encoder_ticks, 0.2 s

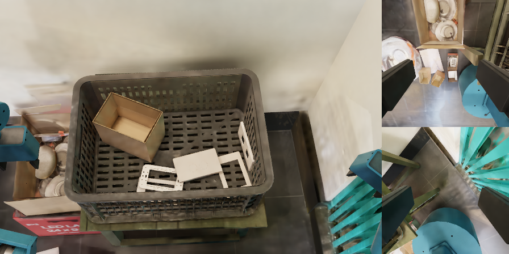R joints 122 -104 87 115 -16 -131 -142, 386 -416 645, 28 1 -96, -64 -75 -19, 72. L joints -118 -88 107 -109 -12 133 -23, 467 422 663, 2 1 -100, 1 -100 -1, 72. Camera 90 22 1542, 46 -2 -89, -5 -100 0
3434,869,3043,3355,1864,563,428,72,707,1050,3266,813,1907,3565,1786,72

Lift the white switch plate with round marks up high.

3434,869,3042,3355,1864,563,428,72,681,1047,3274,801,1886,3600,1803,72
